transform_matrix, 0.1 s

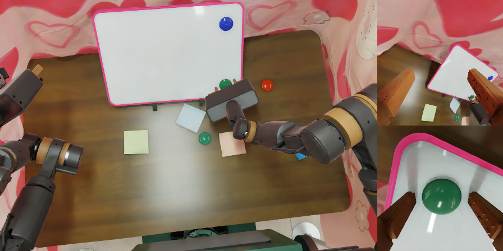R 495 -124 63, 61 -4 -79, -25 94 -24, 52. L 480 346 372, 73 -19 -65, 21 -84 49, 53. Camera 199 24 1132, 17 -2 -98, -11 -99 0
right matrix: -0.751 -0.252 0.610 0.495 -0.346 0.937 -0.039 -0.124 -0.562 -0.240 -0.791 0.063; gripper: 0.052
left matrix: 0.645 0.213 0.734 0.480 0.499 -0.845 -0.194 0.346 0.579 0.491 -0.651 0.372; gripper: 0.053

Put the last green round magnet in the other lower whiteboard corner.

right matrix: -0.751 -0.252 0.610 0.492 -0.346 0.938 -0.039 -0.124 -0.562 -0.240 -0.791 0.067
left gripper: 0.052
